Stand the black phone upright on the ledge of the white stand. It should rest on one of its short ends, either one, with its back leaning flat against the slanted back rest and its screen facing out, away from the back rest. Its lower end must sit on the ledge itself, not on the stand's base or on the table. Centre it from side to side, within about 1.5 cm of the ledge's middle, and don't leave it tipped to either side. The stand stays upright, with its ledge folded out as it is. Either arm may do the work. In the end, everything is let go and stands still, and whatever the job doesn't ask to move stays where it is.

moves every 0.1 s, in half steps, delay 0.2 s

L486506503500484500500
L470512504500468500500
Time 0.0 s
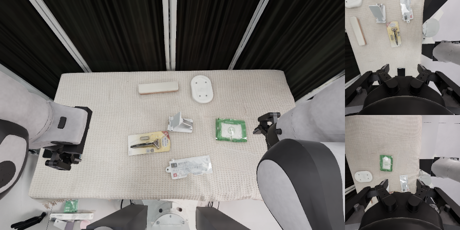C568 R558620271500600499498499400085e556535153 L436620277498600501493500400085e430535158

L456520506500452500500
L450528507500446500500
L449536510500444500500
L453542510499444498500
L456544511497442499500
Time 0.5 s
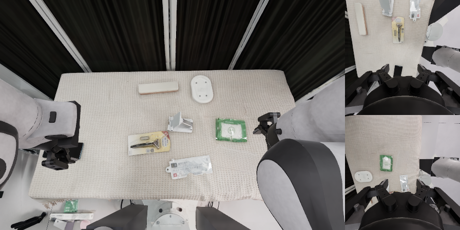C568 R558620271500600499498499400085e556535153 L430620277498600501514501401085e433534158

L458546510497442499500
L459546512497442499500
L459546512499442498500
L462546512499442498500
L463548512499442498500
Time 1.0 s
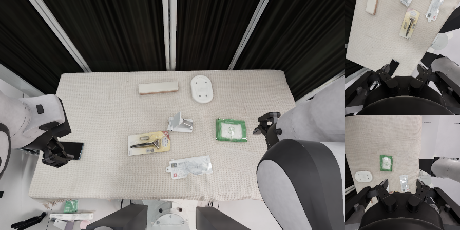C568 R558620271500600499498499400085e556535153 L421626278498600500548501412085e436533162

L465548511499442498500
L465548511499442498500
L467550510499442498500
L467550510498442496500
L467552510498442496500
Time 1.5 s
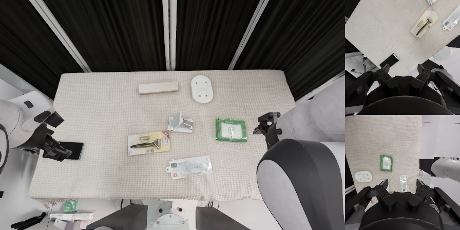C568 R558620271500600499498499400085e556535153 L412632279498600500576502434085e439531168

L468552512498442496500
L466552512499442498500
L468554512499442498500
L468554512499442498500
L470554511498442496500
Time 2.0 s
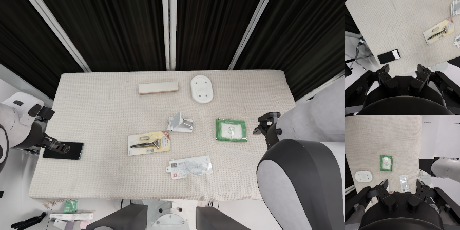C568 R558620271500600499498499400085e556535153 L405638280498600500594502465085e440529176

L470554511500442496500
L470554511500442496500
L470554511501442497500
L470556511499442498500
L470556512499442498500
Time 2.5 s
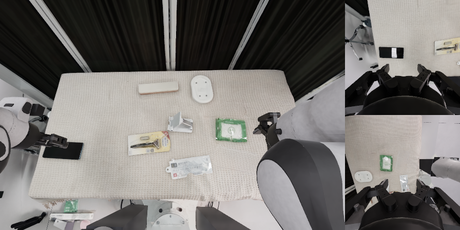C568 R558620271500600499498499400085e556535153 L397645281499600500600501500085e438527184

L470556512498442496500
L471556514500442496500
L470556515500442496500
L470556517501442497500
L473558518501442497500
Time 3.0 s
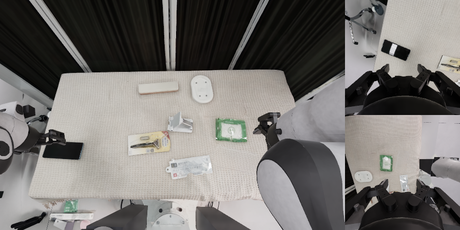C568 R558620271500600499498499400085e556535153 L391653281499600500594501535085e435526193

L473558518501442497500
L473560518498442496500
L474560515498442496500
L472560516499444498500
L475562517499444498500
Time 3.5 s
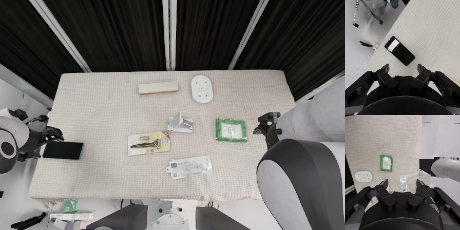C568 R558620271500600499498499400085e556535153 L385661282499600500575500566085e430526201

L476564514499444498500
L478564513499444498500
L478566513500444500500
L479564512498448501500
L482560509498454501500
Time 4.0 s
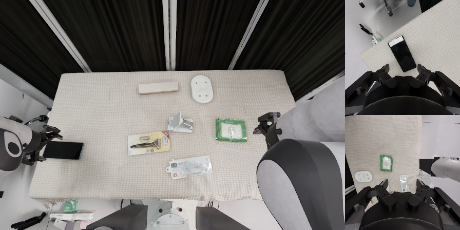C568 R558620271500600499498499400085e556535153 L381670283500600501547499588085e424528210

L484552508498462501500
L486538507498474501500
L487532504498478501500
L489530505498480501500
L489530505498480501500
